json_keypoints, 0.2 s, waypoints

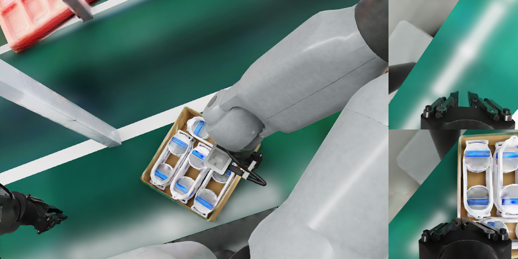R 231 -212 47, -6 6 -100, 75 66 0, 4. L 247 242 105, 1 0 -100, 82 57 1, 20. Camera 70 -241 865, 33 14 -93, -28 -93 -23
{"right": {"points": [238.1, -219.3, 166.2, 222.3, -219.8, 46.6, 240.6, -203.6, 46.6]}, "left": {"points": [246.2, 242.0, 225.0, 263.7, 253.9, 105.2, 230.8, 231.0, 104.8]}}

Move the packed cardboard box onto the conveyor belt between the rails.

{"right": {"points": [241.7, -218.6, 178.2, 228.1, -217.6, 58.6, 243.0, -204.3, 58.6]}, "left": {"points": [246.1, 242.1, 225.0, 263.6, 253.9, 105.2, 230.7, 231.1, 104.9]}}
